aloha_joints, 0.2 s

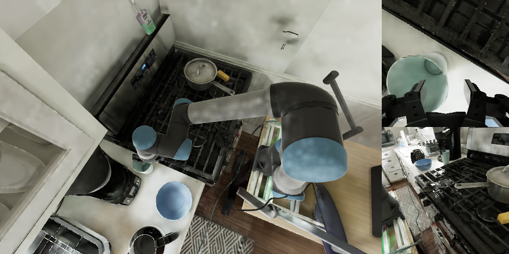R joints -168 -71 103 -129 -88 72, 553 268 138, 11 6 -99, -86 -50 -13, 50. Camera 297 397 967, 16 -39 -90, -92 -39 0
[-2.926, -1.245, 1.805, -2.250, -1.532, 1.264, 0.59]

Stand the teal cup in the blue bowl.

[-2.926, -1.225, 1.822, -2.287, -1.532, 1.265, 0.59]
